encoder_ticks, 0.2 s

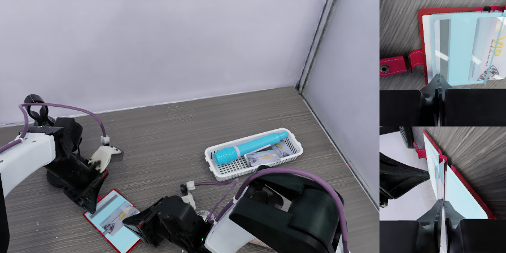R joints 46 122 46 48 7 93, 330 72 25, 69 57 -45, -35 -28 -90, 2. L joints -15 128 97 -55 21 36, 390 160 21, -3 -37 -93, -78 -58 26, 0. Camera -41 5 741, 67 -14 -73, -20 -98 1
2576,3433,2576,2599,2132,3109,2,1880,3505,3152,1426,2292,2459,0

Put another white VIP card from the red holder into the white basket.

2580,3378,2523,2601,2131,3111,0,1882,3522,3143,1436,2284,2461,0
